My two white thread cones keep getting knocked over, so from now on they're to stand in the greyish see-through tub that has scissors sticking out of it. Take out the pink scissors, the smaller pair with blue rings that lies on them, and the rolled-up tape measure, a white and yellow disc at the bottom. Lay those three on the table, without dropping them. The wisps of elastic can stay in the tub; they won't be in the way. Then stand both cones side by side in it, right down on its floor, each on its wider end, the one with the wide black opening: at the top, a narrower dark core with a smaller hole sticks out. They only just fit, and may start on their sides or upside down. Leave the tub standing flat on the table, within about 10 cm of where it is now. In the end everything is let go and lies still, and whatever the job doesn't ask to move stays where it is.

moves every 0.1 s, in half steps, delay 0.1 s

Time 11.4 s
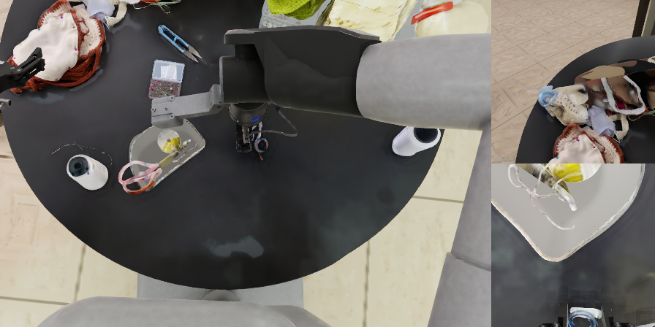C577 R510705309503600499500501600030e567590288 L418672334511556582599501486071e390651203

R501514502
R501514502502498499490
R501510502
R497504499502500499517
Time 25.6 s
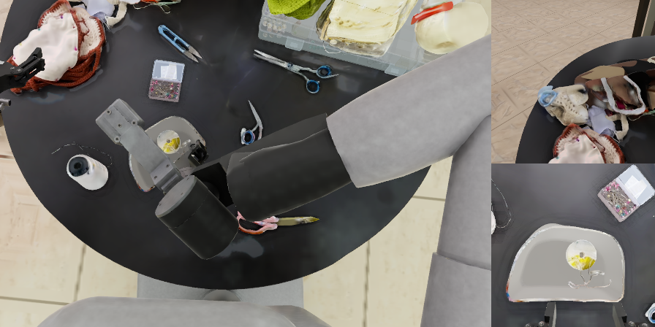C577 R482686294483589542574484565053e563593290 L418672334511556582599501486071e390651203

R491498501
R495500499
R496502498
R498500497
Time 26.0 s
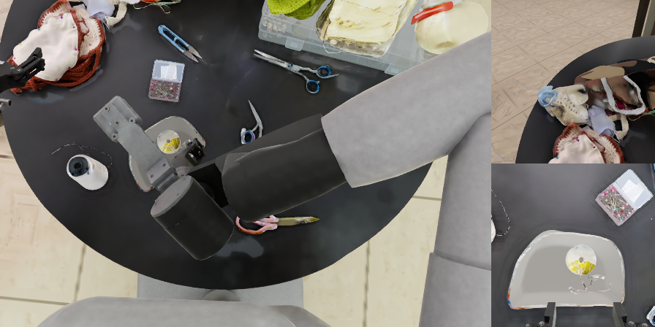C577 R481685294483589542575484564053e561595290 L418672334511556582599501486071e390651203

R498500497
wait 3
R493522511
R486542524
R487560530
R488568532e490558506
R492556526e496556505
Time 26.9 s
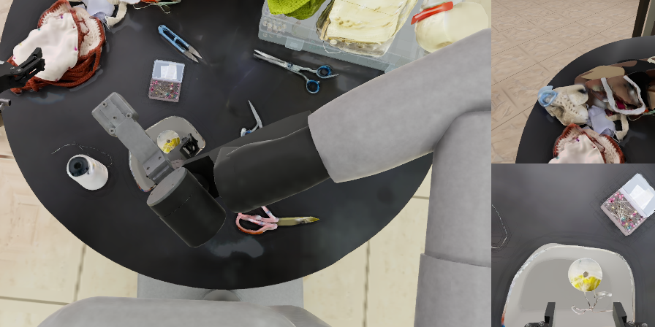C577 R478695300482588543575484564053e559600291 L418672334511556582599501486071e390651203

R494552517
R493548520
R497542518
R499534514e502536499
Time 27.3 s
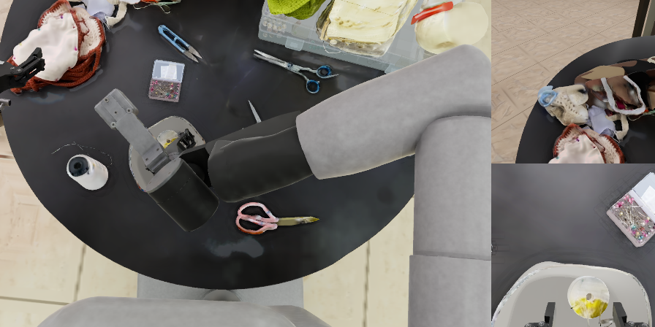C577 R476704303482589542576485564053e558608291 L418672334511556582599501486071e390651203

R500518507500500500460e506528499
R503510501500502500460
R502502503500502500460
R501500502500500500467
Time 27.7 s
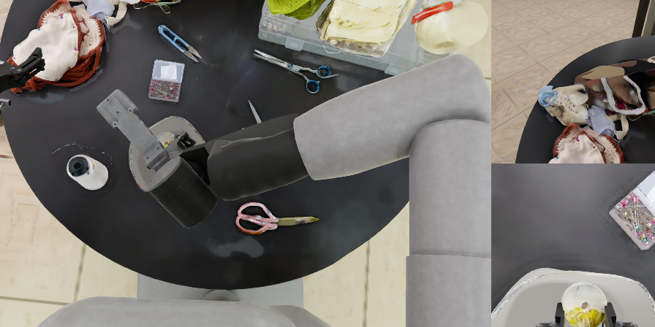C577 R476706304482589542576485564035e558611291 L418672334511556582599501486071e390651203

R501500502500500500467
R501500502500500500467
R502474496
R506450490
R506428490
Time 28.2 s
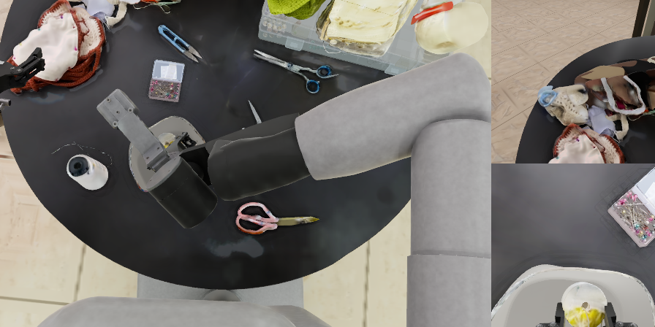C577 R476702303483589542576485564035e559609291 L418672334511556582599501486071e390651203

R507424489
R502450496
R498480501e509498499
Re504508500
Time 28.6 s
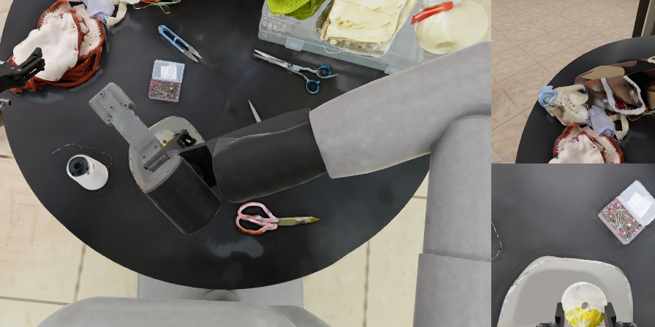C577 R477692301482589542576484564035e561604291 L418672334511556582599501486071e390651203

hold
hold
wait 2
R508478486500488500490
R515456470500478500490
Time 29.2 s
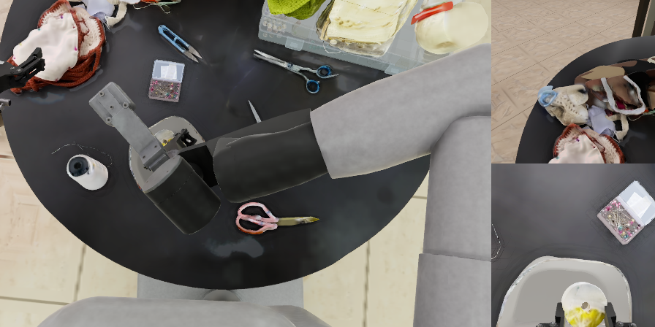C577 R478691300481589541573485566035e564603290 L418672334511556582599501486071e390651203

R523448459501470502490
R526452453501464502490
R529470451502464499490
R530484453503464501490
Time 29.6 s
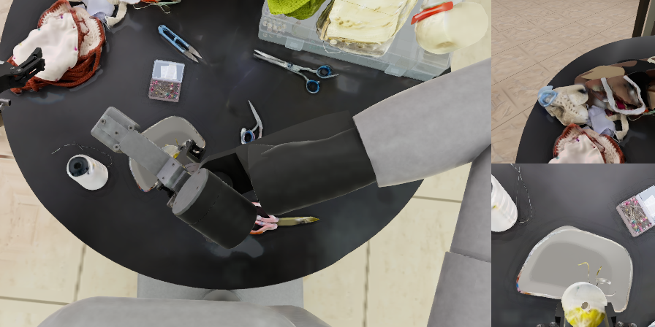C577 R482683291471589536555485582035e574598288 L418672334511556582599501486071e390651203

R532512447500464500490
R535530448499464498490
R528552456497472499490
R522564466497480499490
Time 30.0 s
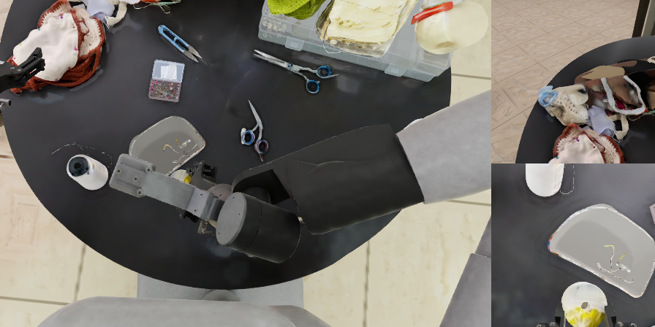C577 R487687282462588529533483593035e582598285 L418672334511556582599501486071e390651203

R520564470496486498490e516548496
R514548476496490498490e512540498
R508542486
R506538494
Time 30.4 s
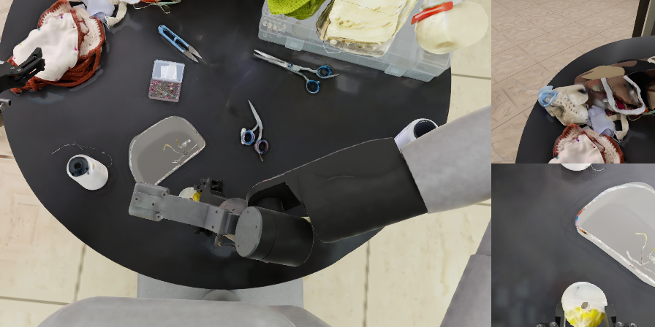C577 R489697278461588525525484595035e585605284 L418672334511556582599501486071e390651203

R504534495
R501528495
R500522496
R500518496
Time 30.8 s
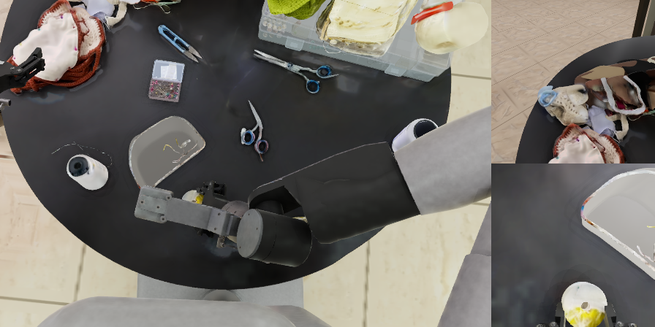C577 R490702277461589525525484595035e584608285 L418672334511556582599501486071e390651203

R501516497
R499514498500498500490
R499514498
R501514497
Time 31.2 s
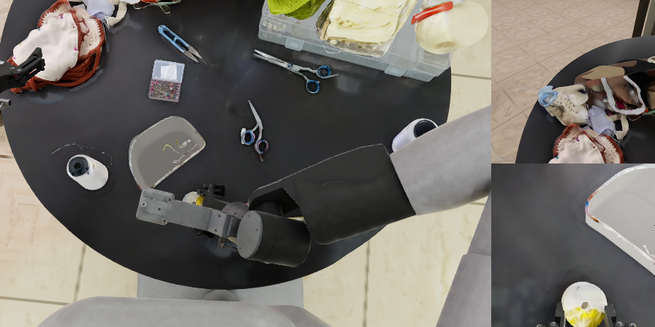C577 R490704277461588525525484596035e584609285 L418672334511556582599501486071e390651203

R501512497
R501508497497500499521
R499504498499500498521e503510498
R500502500500500500518e503510498
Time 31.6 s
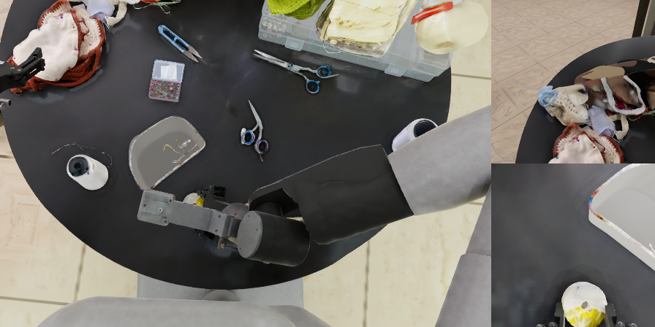C577 R490705277461589525524484596050e583610285 L418672334511556582599501486071e390651203

R499502498498500501505
hold
hold
hold
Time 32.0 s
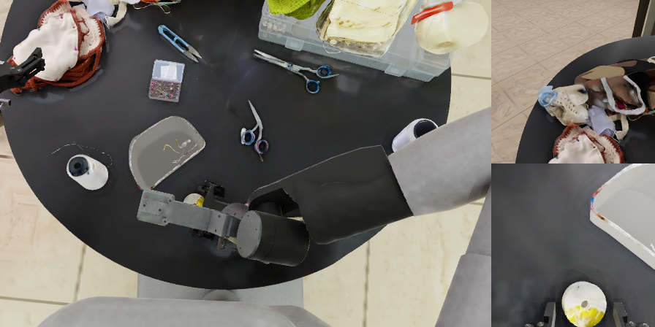C577 R490706277461589524524485596054e584610285 L418672334511556582599501486071e390651203

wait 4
R495470503
R490442503501500502500
R459422517500496512506
R435422523497494515506
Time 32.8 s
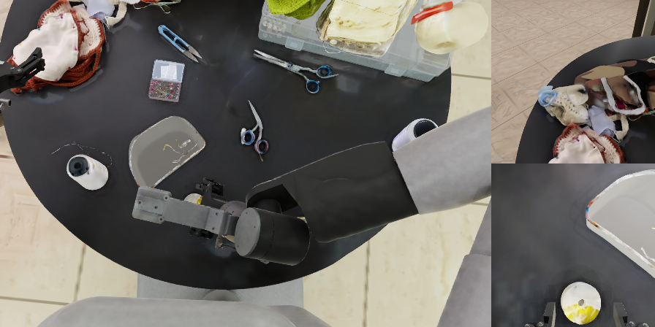C577 R487697277458588522523487596056e584608285 L418672334511556582599501486071e390651203

R430438531497496515511e491494505
R430454526497494515508e485510506
R436466521495494515505
R438468520496494514505
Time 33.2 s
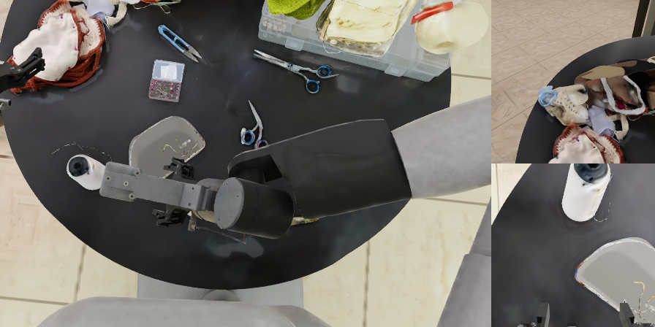C577 R473687282449584517521493598066e582606286 L418672334511556582599501486071e390651203

R439468519496496514505
R443470517497496511500
R460478514498498508500
R467482510498498508500e490514503
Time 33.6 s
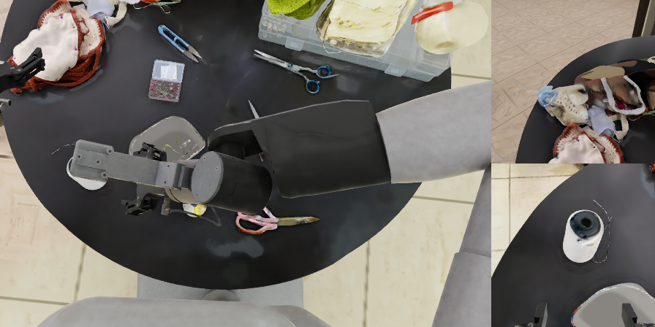C577 R463682285442580514519496598069e578606287 L418672334511556582599501486071e390651203

R470484508497498506500e492514502
R473488506499498505500
R479490503499498505500
R483492503
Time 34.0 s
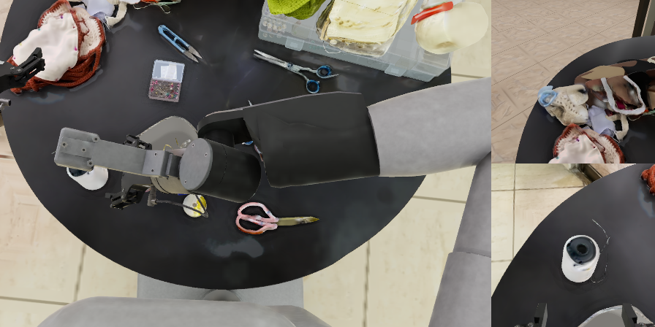C577 R458679287439578512517498598069e576608288 L418672334511556582599501486071e390651203

R486492503
R487492501499498503500
R487492501
R489492504
